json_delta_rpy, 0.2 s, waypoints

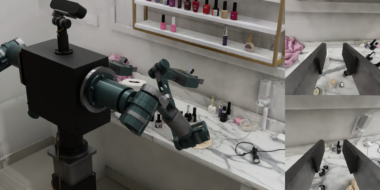R 683 -165 244, 92 -19 -35, -21 -98 -1, 34. L 594 175 237, 95 -7 -31, -7 -100 0, 29. Base. Head 0 37. Camera -887 -1243 1061, 67 61 -43, 67 -74 0

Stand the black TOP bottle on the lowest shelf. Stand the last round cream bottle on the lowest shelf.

{"right": {"position": {"x": -1.3, "y": 1.5, "z": -6.0}, "rotation": {"roll": -0.2, "pitch": 0.1, "yaw": -0.7}}, "left": {"position": {"x": -5.7, "y": 0.3, "z": -4.0}, "grip": 0.38}, "base": {"forward": -0.1, "left": 0.0, "turn_left": 0.1}, "head": {"pan": 0.0, "tilt": -0.1}}
